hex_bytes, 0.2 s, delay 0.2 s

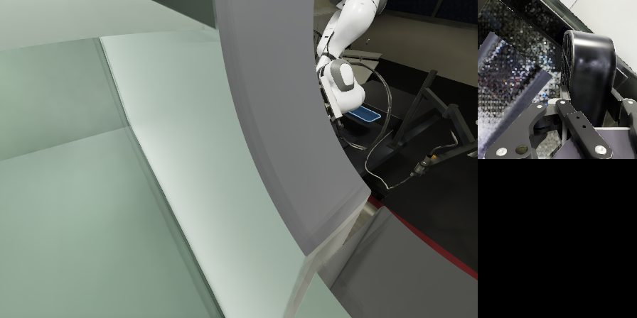R 98 393 648, -93 1 -38, -30 -62 72, 44. Camera 957, 0 66 76, 100 0 0

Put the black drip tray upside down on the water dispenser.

86E9278357DF7EA62AF3A
